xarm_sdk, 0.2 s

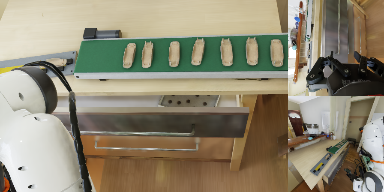R 401 227 -74, 63 -60 -49, -52 14 -84, 76. Camera -48 -193 848, 52 6 -85, -17 -97 -17
arm.set_servo_cartesian([401.1, 226.6, -73.9, -120.3, -13.2, -126.1])
arm.set_gripper_position(734)

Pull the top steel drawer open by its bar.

arm.set_servo_cartesian([432.1, 193.8, -88.1, -120.5, -13.4, -126.5])
arm.set_gripper_position(371)
